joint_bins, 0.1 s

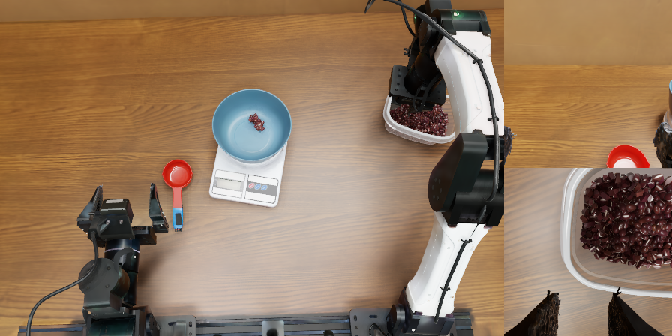R joints -4 127 117 -82 -1 10, 430 -285 128, 0 0 -100, -24 -97 0, 28. L joints 3 2 1 -5 2 1, 245 256 186, 99 2 -11, 2 -100 -1, 94. Camera 26 31 913, 33 0 -94, -3 -100 -1

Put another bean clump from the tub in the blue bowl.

125 129 128 129 128 128 78 128 128 128 128 128 128 255
